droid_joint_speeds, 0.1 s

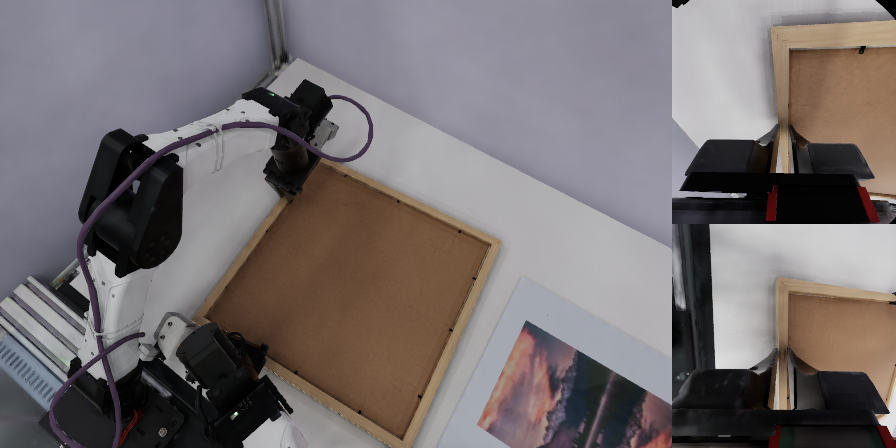R joints 74 123 85 -10 4 -27, 162 203 31, 22 62 -75, 94 6 33, 16. L joints 0 129 104 -53 -6 -2, 448 320 26, 20 10 -98, 5 -99 -9, 16. Camera 137 -6 756, 37 26 -89, 57 -82 0

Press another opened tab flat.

[-0.09, 0.06, 0.18, -0.28, -0.30, 0.08, 0.81, 0.01, -0.01, -0.02, 0.01, 0.00, 0.01, 1.00]
